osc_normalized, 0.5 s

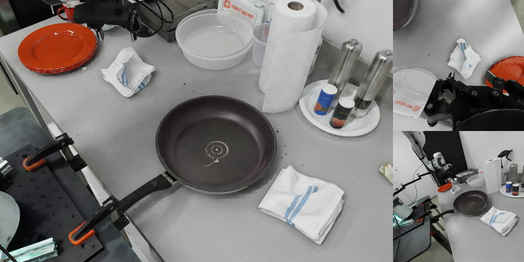R 505 328 155, 10 10 -99, -69 72 1, 88. Camera 123 -436 750, 42 47 -78, 75 -67 0

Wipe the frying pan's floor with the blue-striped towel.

[-0.085, -0.083, -0.284, -0.089, 0.097, 0.018, -1.00]
